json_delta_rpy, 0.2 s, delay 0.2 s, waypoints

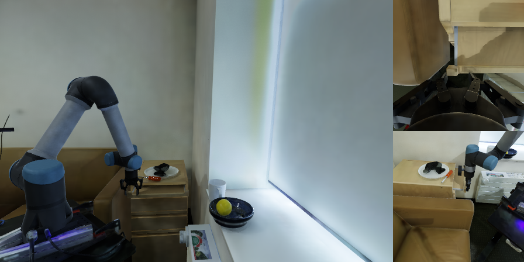R 468 159 -16, -1 0 -100, 70 -72 -1, 56. Camera -216 -844 527, 80 59 -13, 60 -80 1

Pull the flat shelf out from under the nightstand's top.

{"arm": {"position": {"x": -15.8, "y": -21.7, "z": 4.2}, "rotation": {"roll": -0.2, "pitch": -0.7, "yaw": -0.2}}}
